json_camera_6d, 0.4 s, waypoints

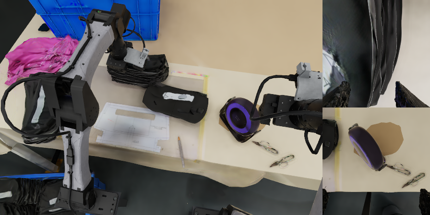R 298 15 499, 8 1 100, 98 16 -8, 94. L -142 -164 779, 3 28 96, -24 93 -26, 47. Camera 752, 0 -44 -90
{"right": {"position": [0.298, 0.015, 0.499], "rotation": [0.161, -0.987, -0.002, 0.984, 0.161, -0.081], "gripper": 0.094}, "left": {"position": [-0.142, -0.164, 0.779], "rotation": [0.969, 0.226, -0.096, -0.243, 0.933, -0.265], "gripper": 0.047}}

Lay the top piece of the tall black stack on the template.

{"right": {"position": [0.298, 0.015, 0.498], "rotation": [0.161, -0.987, -0.003, 0.984, 0.161, -0.081], "gripper": 0.094}, "left": {"position": [-0.141, -0.162, 0.787], "rotation": [0.970, 0.226, -0.094, -0.243, 0.932, -0.267], "gripper": 0.048}}
